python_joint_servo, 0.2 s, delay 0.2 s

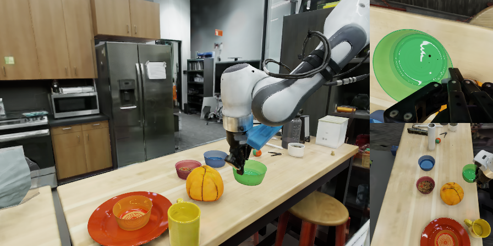R joints 30 -19 -7 -153 -21 132 30, 373 114 132, 6 -21 -97, -14 97 -22, 2. Camera -49 645 463, 78 -57 -24, -59 -81 -2
arm.servo_j([0.531, -0.335, -0.130, -2.678, -0.369, 2.305, 0.521])
arm.gripper.move(0.002)

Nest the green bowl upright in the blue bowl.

arm.servo_j([0.548, -0.350, -0.132, -2.670, -0.328, 2.262, 0.479])
arm.gripper.move(0.000)
